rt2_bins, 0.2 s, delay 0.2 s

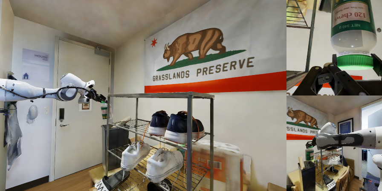R 649 433 563, 85 10 -51, -16 98 -8, 63. Camera 257 -506 601, 66 75 3, 75 -66 2

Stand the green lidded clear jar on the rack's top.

0 114 117 156 128 132 129 190
